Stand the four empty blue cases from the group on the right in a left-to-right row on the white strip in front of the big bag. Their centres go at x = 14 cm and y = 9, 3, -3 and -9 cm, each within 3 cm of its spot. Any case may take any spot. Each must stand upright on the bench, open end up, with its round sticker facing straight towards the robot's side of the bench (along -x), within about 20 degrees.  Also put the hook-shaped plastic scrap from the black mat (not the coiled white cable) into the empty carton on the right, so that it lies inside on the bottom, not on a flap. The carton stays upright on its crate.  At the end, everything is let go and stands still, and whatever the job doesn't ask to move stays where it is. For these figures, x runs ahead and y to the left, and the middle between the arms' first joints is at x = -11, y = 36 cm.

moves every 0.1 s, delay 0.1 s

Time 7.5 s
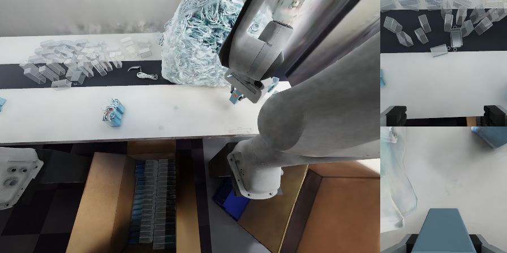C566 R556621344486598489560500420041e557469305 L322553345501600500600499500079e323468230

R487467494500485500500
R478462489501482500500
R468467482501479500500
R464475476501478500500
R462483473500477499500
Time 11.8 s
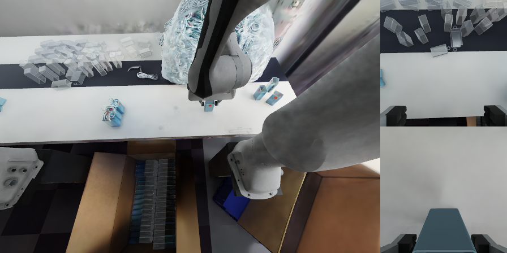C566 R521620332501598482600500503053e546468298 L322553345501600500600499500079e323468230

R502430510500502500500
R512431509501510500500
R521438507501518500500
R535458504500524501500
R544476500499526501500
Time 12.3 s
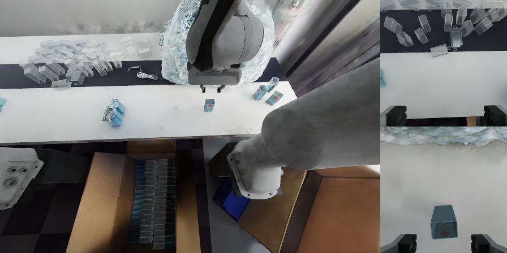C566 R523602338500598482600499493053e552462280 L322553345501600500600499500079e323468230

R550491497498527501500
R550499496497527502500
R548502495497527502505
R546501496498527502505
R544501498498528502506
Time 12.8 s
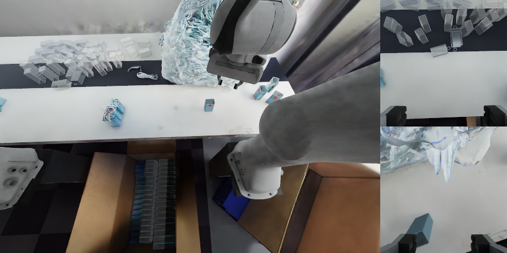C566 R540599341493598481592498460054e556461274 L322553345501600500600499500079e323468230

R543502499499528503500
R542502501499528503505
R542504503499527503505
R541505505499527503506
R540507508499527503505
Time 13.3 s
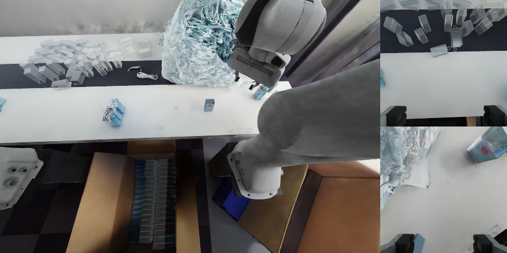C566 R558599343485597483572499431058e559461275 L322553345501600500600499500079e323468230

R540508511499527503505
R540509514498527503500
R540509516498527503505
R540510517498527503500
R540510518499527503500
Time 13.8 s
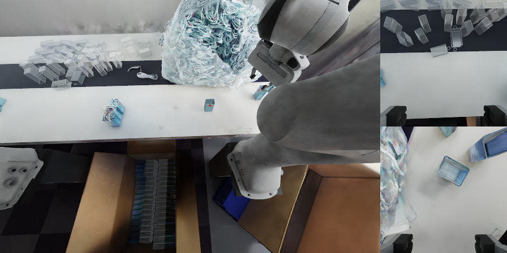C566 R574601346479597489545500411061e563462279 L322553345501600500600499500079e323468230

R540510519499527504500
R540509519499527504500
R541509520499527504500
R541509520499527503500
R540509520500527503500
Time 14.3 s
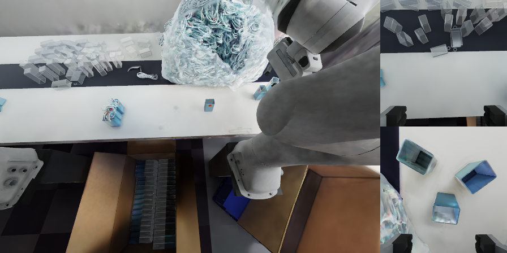C566 R590603352474596497511500401062e568464288 L322553345501600500600499500079e323468230

R537508520500525503500
R533508518500522503500
R528507516500519503500
R517506512500513503500
R513504510501511503500
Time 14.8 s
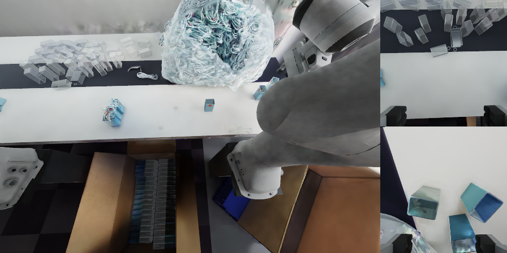C566 R604605357472596504482499402062e572466296 L322553345501600500600499500079e323468230

R510503509501510503500
R510502509501509503500
R510502508501508503500
R509502508501508503500
R508502508501507503500
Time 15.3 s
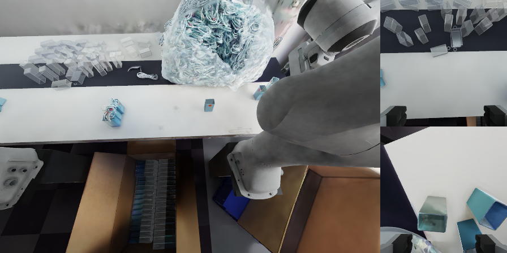C566 R608606359473596507472499404062e574467299 L322553345501600500600499500079e323468230

R508502507501507503500
R507502507502506503500
R504501506502505503500
R502501505501503503500
R500500504501502502500
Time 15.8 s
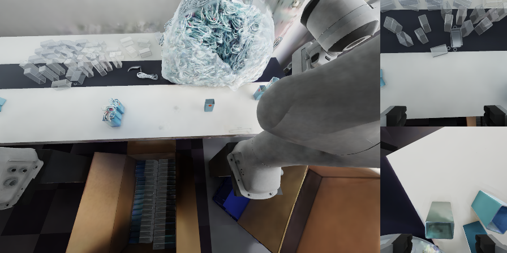C566 R612606361473596509465499406062e575468300 L322553345501600500600499500079e323468230

R499500503501501502500
R498500503
R498500503
R498500503
R498500502
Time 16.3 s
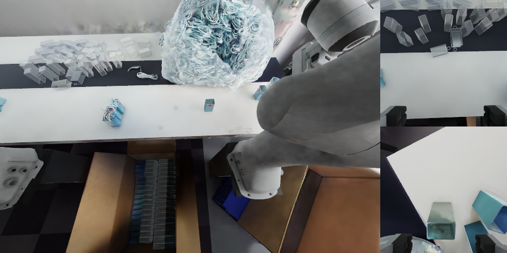C566 R612606361472596510464499407062e575468301 L322553345501600500600499500079e323468230

R499500502
hold
hold
hold
hold
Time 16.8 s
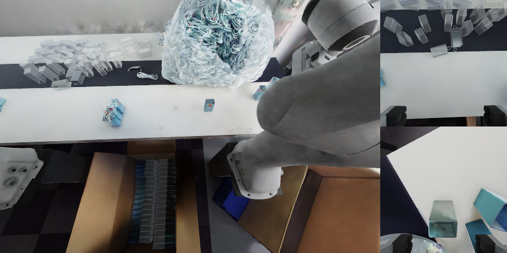C566 R611606362471595510464499407062e575469301 L322553345501600500600499500079e323468230

hold
R496510501501502500510
R492521503501504500510
R491528504500504500506
R493532503499503499500
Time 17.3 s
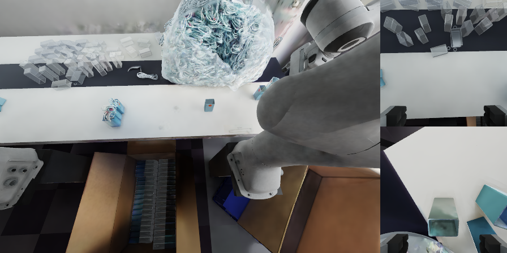C566 R609608362469594513462500407070e575470303 L322553345501600500600499500079e323468230

R495529503
R498525504
R500518504
R501514503500500497500
R502510503500500497500
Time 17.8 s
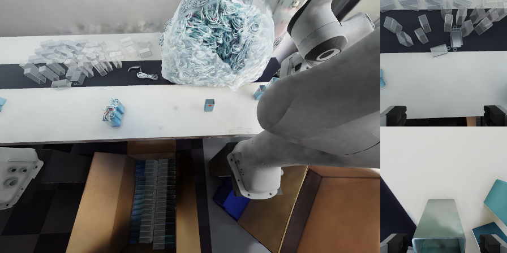C566 R606618363469594512461499408070e577474311 L322553345501600500600499500079e323468230

R503507502500500497500
R503504501500500497500
R504502501501501497500
R504501500501501497495
R504500500501500497495
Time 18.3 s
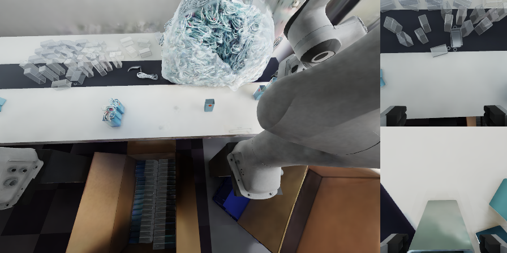C566 R605621364469594512461499408069e578476313 L322553345501600500600499500079e323468230

R504500499500500497494
R503500499500500498494
R502500499500500499495
R500500499500500499494
R500500499500500499494
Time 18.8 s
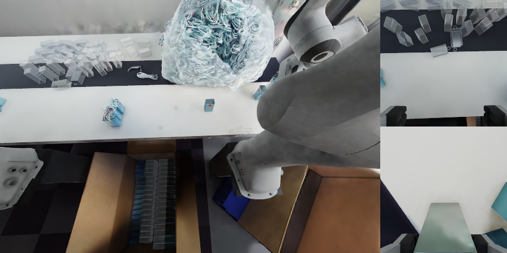C566 R606621364471595513461500408052e578476314 L322553345501600500600499500079e323468230

R499500498500500500494
R499500498500500500494
R499500498499500500494
R499500498500500500495
R499500498500500500494
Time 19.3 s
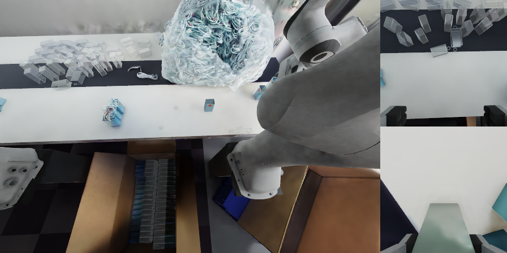C566 R607621364471595513461500408041e578476314 L322553345501600500600499500079e323468230

R499500498500500500495
R499500498500500500495
R499482498500500500507
R499464498
R499443498
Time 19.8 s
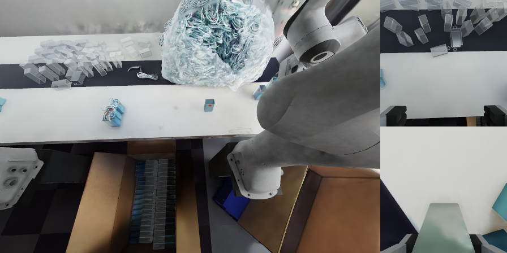C566 R607620364472595512461500408041e577475312 L322553345501600500600499500079e323468230

R497425498
R490424495500494502500
R484431491500486502500
R476449484500481502500
R472464479499478501500
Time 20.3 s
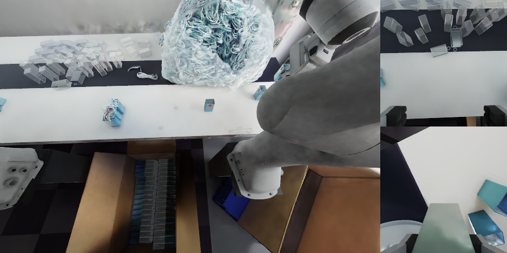C566 R607601365470595510470501405041e573467298 L322553345501600500600499500079e323468230

R468478475498476500500
R466485474499474500500
R465489474499473500500
R464489474500473500500
R465489474500473500500
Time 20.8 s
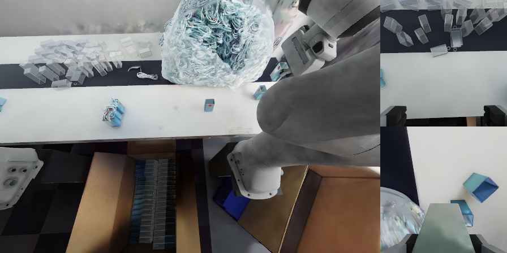C566 R597596359468595500500500400041e569464288 L322553345501600500600499500079e323468230

R465488474500473500500
R466488474500473500500
R466488474500473499500
R466489474500472499500
R466489474500472499500
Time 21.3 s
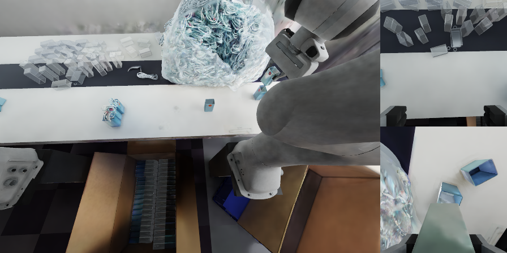C566 R585596352470595489534500406041e566462282 L322553345501600500600499500079e323468230

R467490473500472499500
R468490473500473499500
R468492474500473499500
R469493474500473499500
R469496474500473499500
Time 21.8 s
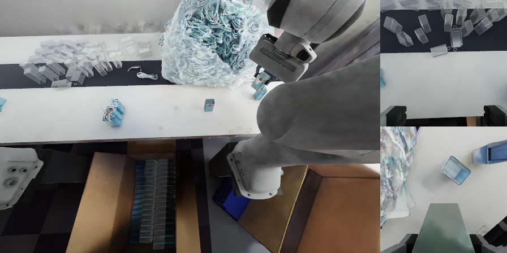C566 R572596344475595480564500423041e563461276 L322553345501600500600499500079e323468230

R470498474501473499500
R472502475501472499500
R474505477501472499500
R477511480501473498500
R480516483502473498500
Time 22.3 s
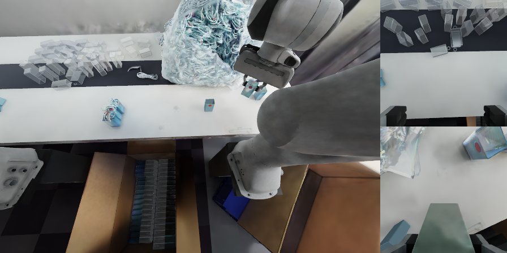C566 R561599337482594472586501449041e561461274 L322553345501600500600499500079e323468230

R485523486502473498500
R489529489501472498500
R494534493499472498500
R497536497498474498500
R499530499498480498500
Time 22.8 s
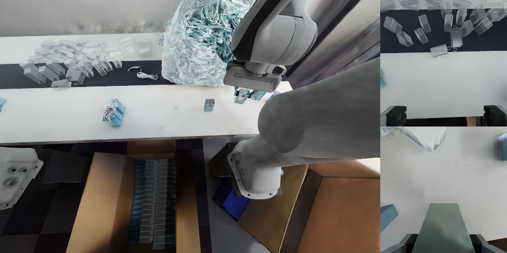C566 R555607332492595471598502480041e559462279 L322553345501600500600499500079e323468230

R500527501498484498500
R500522504498487498500
R500518506499489499500
R499515507499491499500
R499513507499492499500
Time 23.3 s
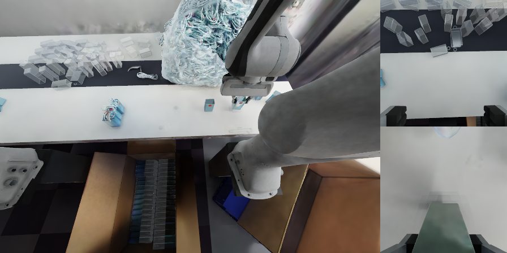C566 R556615330498595469600501497041e558464292 L322553345501600500600499500079e323468230

R499512507499494498500
R499512507499496498500
R499512507
R499511507
R499509507
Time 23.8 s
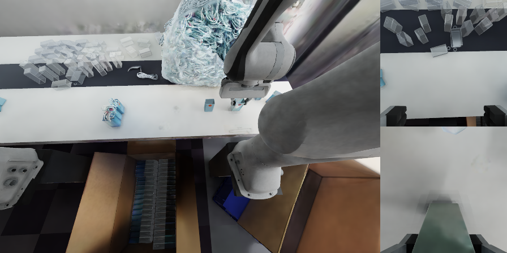C566 R556619330500595469600501502041e558466297 L322553345501600500600499500079e323468230

R499506507
R499504507
R499503507
R499503506
R499503505
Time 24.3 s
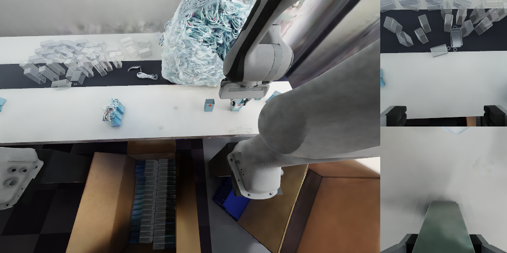C566 R556620331500595469600501503041e558467300 L322553345501600500600499500079e323468230

R500502503
R501502502
hold
hold
hold
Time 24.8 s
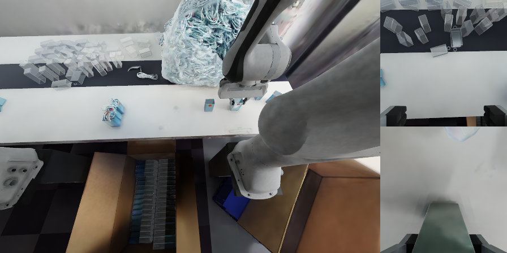C566 R555620332501595469600500504041e558467301 L322553345501600500600499500079e323468230

hold
hold
R501501499500501500514
R501501499500501500512
R501501499500501500508
R500500500
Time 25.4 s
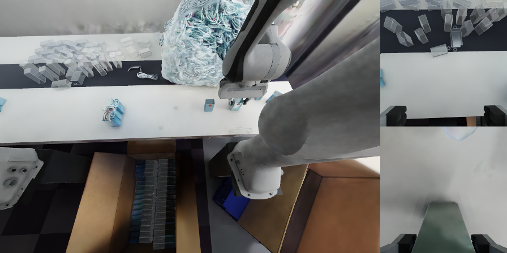C566 R555621332501595468600500503053e558467301 L322553345501600500600499500079e323468230

hold
hold
R499482505500499500500
R498467510
R498448515500498500500
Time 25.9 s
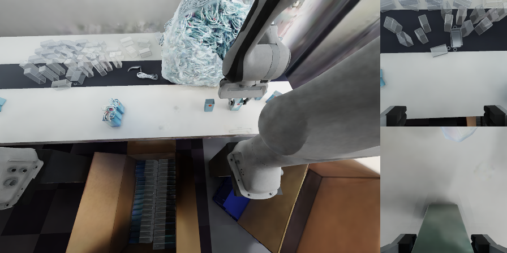C566 R555621333501595468600500503053e558467300 L322553345501600500600499500079e323468230

R498431518
R509432516502490500500
R520439512503484500500
R533460506502480501500
R542478501501478502500
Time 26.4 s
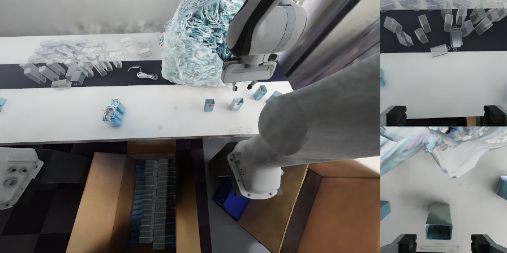C566 R558603341506595469599498512053e559462285 L322553345501600500600499500079e323468230

R547493499499478502505
R548500497498478502505
R547504498499477502506
R546507500499477502500
R545509501499477501505
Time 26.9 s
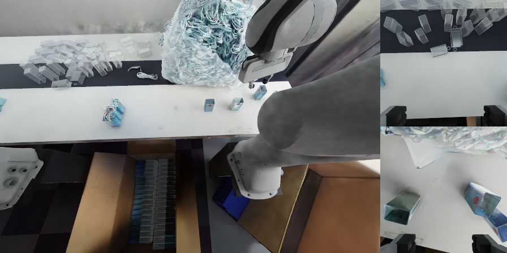C566 R575601343513595472592498538056e562462281 L322553345501600500600499500079e323468230

R545511501499477501500
R531508501498484501500
R529507502498485502500
R527506503498485501500
R528506503499485501500
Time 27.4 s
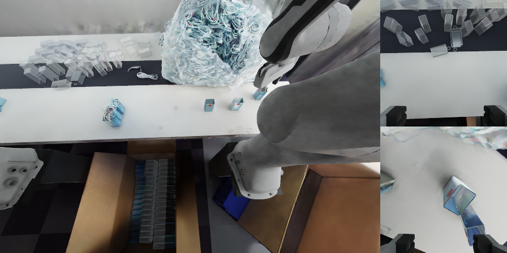C566 R588604343519595475582499557057e565463285 L322553345501600500600499500079e323468230

R521505502499489501500
R519504501499491502500
R517503501499491501500
R517503501499491501500
R516502500499492501500
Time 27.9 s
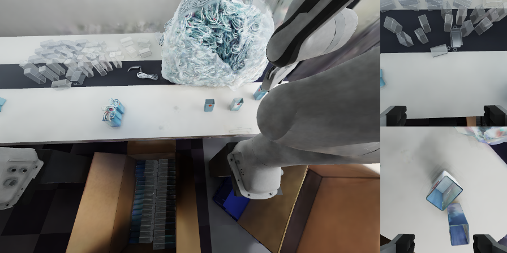C566 R595605344522595477575499566057e567463288 L322553345501600500600499500079e323468230

R515502500499492501500
R514502500500493501500
R513502501500493501500
R513502500499493501500
R510501500499494501500
